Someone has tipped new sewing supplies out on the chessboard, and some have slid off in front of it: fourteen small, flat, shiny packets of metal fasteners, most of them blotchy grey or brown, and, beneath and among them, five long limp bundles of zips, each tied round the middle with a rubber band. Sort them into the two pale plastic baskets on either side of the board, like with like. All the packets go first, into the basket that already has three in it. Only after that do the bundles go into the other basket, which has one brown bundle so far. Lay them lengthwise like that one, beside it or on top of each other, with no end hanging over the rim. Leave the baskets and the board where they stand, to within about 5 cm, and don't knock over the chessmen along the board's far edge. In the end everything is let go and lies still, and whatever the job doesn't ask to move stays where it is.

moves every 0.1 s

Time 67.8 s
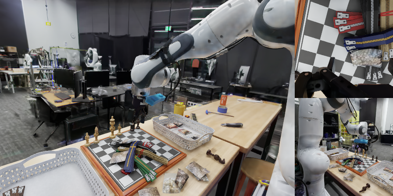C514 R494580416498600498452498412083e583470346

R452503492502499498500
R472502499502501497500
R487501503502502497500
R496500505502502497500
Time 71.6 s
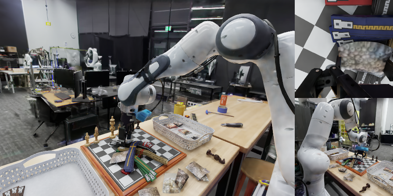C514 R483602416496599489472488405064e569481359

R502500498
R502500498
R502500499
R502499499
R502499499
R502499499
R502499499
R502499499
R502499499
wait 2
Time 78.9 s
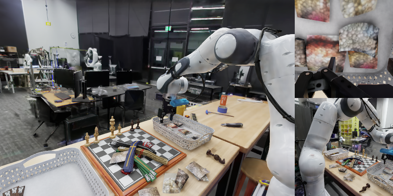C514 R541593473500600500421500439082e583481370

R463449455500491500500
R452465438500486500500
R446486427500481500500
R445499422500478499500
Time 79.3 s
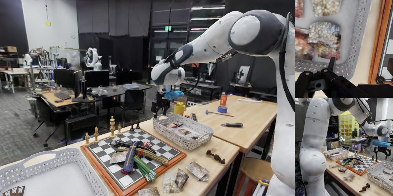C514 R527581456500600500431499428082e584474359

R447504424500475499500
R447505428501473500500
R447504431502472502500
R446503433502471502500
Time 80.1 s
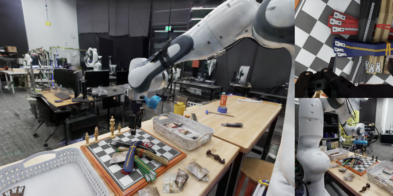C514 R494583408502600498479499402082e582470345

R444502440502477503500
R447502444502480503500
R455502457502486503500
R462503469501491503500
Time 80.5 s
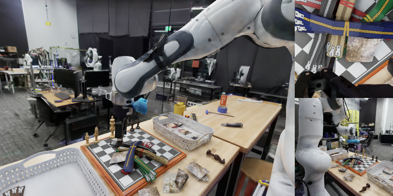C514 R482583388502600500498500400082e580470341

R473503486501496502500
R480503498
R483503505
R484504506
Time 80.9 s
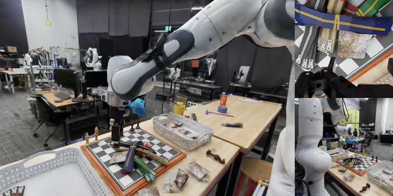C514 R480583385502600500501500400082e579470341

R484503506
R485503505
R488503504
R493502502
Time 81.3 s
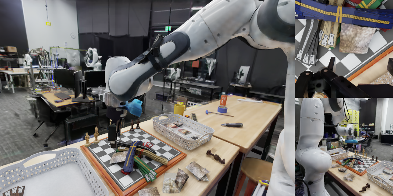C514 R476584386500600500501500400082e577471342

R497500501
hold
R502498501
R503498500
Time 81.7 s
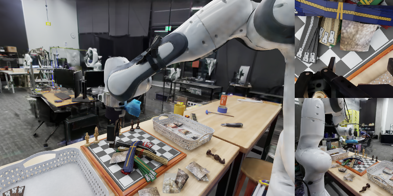C514 R475584387500600500500500400082e576472343

R503499499
R503499499
R503499499
R503499499
R503499499
R503499499
R503499499
R503499499
R503499499
R503499499
R503499499
R502500499
hold
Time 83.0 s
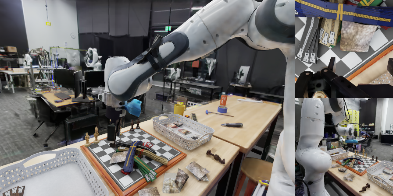C514 R476584386500600500500500400082e577471342

hold
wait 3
R496510500
R492521499500499500500
R490531499500498501500
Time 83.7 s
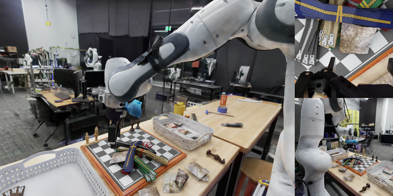C514 R476585386501600501501501400082e576472343

R487539500
R488541500
R489540501
R490535501
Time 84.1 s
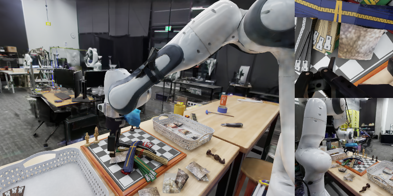C514 R475595386500600500503500400082e573474346

R491531501
R491526501
R492523502
R492520502
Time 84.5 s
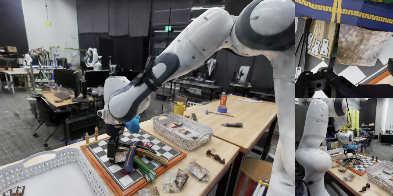C514 R475602386500600500503500400082e570476348

R492517502
R493514502
R493511502
R493509502
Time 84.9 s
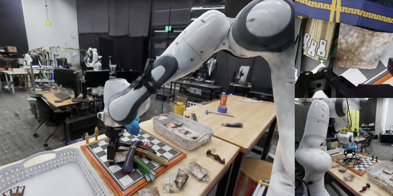C514 R475604386500600500503500400082e569476348

R494508502
R494508502
R494508502
R494507502
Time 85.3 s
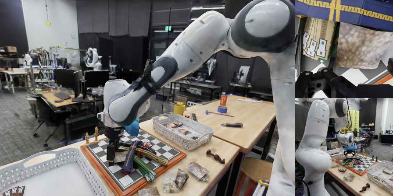C514 R474604386500600500503500400082e569477349

R495505501
R497503502
R497500502
R497498502
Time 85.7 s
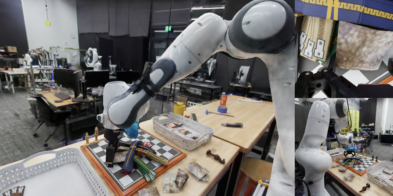C514 R474606386499600500502500400082e568477349

R498498502
R498498501
hold
hold
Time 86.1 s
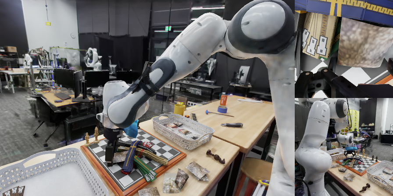C514 R473605386499600501502501400082e568478349

hold
R502500499
R502500499
R502500499
R502500499
R502499499
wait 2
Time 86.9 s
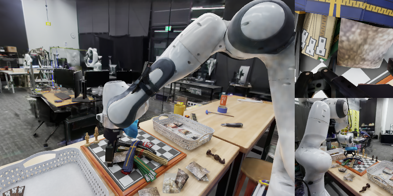C514 R473606386499600500502500400082e567478349

hold
hold
R500499500500500500460
R500499500500500500460
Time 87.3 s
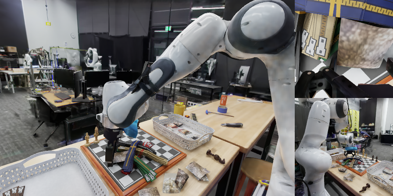C514 R473605386500600500502500400074e567478349

R500499500500500500460
R501498499500500500460
R503500499500500500460
R503501499499500499460
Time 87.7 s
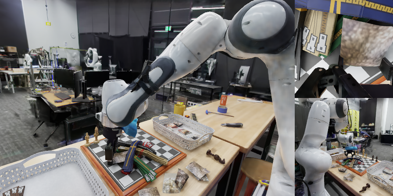C514 R473604386500600500502500400057e568477349

R503501499499500500460
R503501499500500500460
R503501499
R503501499
R503501499
R503501499
R503501499
R503501499
R503501499
R503501499
R503501499
R502501499
R502501500
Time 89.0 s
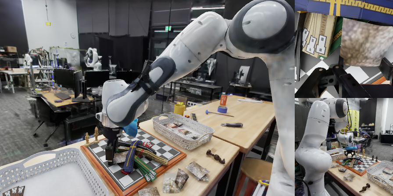C514 R473604386500600500502500400057e568477349

hold
hold
hold
hold
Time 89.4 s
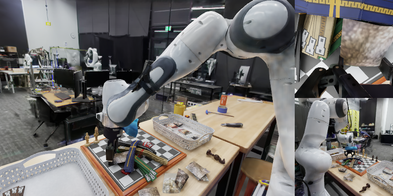C514 R473604386500600501502501400057e568477349

hold
R496501500
R492500500
R486499499
R480497499
R480483499
R480468499
R491445506499503499490
R503425512499505499490
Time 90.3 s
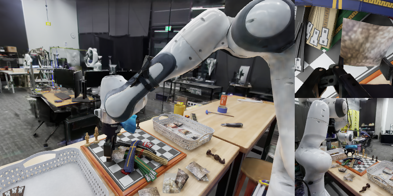C514 R471598387500600501502501400057e570476348

R526427526499512500490
R545437539499517500490
R561460548499522500490
R570479551499525500490
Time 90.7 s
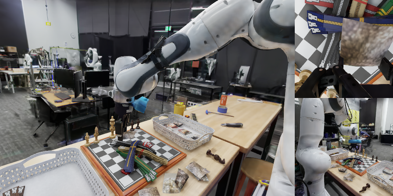C514 R484582400500600502485502401057e580471344

R573490549498528500490
R571493547498529501490
R568492548499530501490
R565490549500530502490
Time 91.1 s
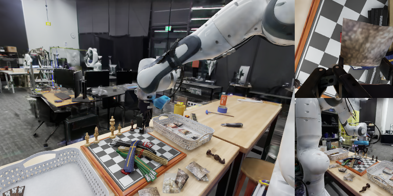C514 R509583418502600500457501410057e587468343

R563490550500530503490
R562490551501530503490
R561490553501528503490
R561491554501526503490
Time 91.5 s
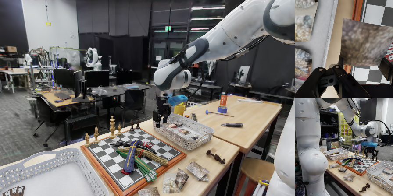C514 R532582434502600500432501426057e592468344

R559495555501521503490
R558499557501518502490
R548517552501511502490
R538534549500505502490
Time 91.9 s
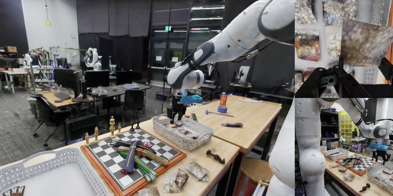C514 R553584448501600500420501440057e595468348

R518547538
R504554529
R493545521
R489535517
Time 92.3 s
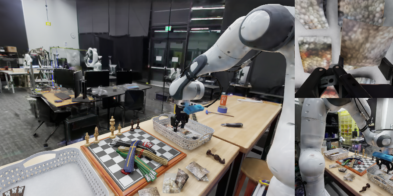C514 R559600452501600499419501441057e591472357

R488517515501498501518
R488505514502498502518
R487497513502498502518
R487494512501498502517
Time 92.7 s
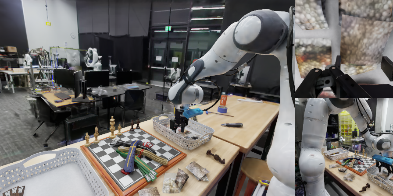C514 R559604453502600499419501441069e590473360

R487494511501498502510
R488494511
R489495510
R492498508
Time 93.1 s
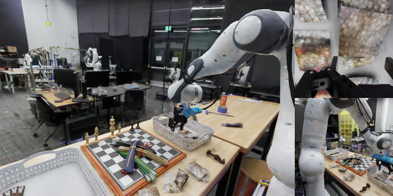C514 R557602455500600501420500440075e590474360

R496501505
R499503502
R500503500
hold
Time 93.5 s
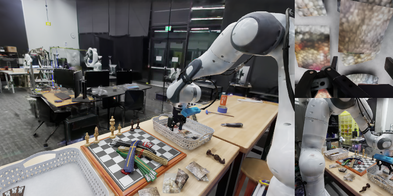C514 R556603456500600501420500440075e589474361

R501499498
R501498498
R501498498
R501498498
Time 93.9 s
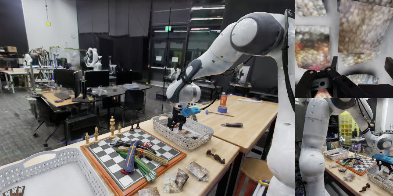C514 R556603456500600500420500440075e589474361

R501498498
R501498498
R501498499
R501498499
R501498499
R501498499
R501498499
R501498499
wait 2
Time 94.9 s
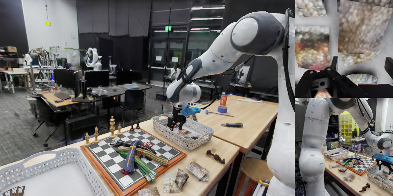C514 R555602456500600500420500440075e589474361

hold
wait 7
R500484499
R500468499
R494445485500501500509
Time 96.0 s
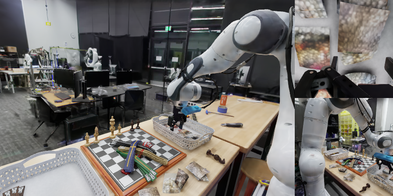C514 R556599455500600499420499440076e590473358

R488429471501502500509
R478439447501505499506
R471456425502506499500
R468479409502508498500
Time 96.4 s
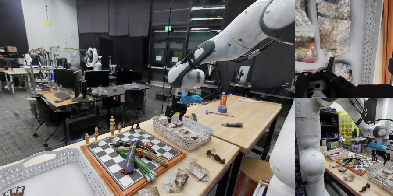C514 R548582441498600499418498443083e597467344

R468493402502509498500
R470499402502510498500
R471499405503511498500
R471498408504512499500
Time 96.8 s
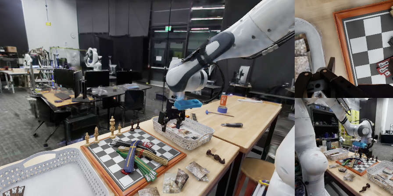C514 R538581411500600497413499451083e604465328

R469498410504512500500
R468497410504513501500
R467497411504513501500
R466498411504512501500
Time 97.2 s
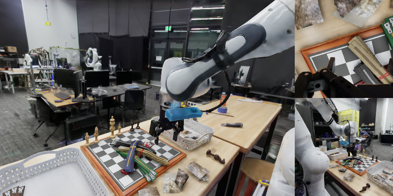C514 R528581382501600498408500460083e611465315

R466498412503512501500
R467503416503510501500
R468508421502509501500
R475515439502507501500
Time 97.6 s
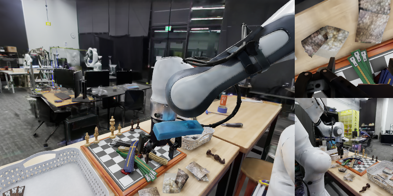C514 R519583355501600499405501468083e616467308

R479520456501505501500
R485517478501504502500
R487512491501503502500
R488507498
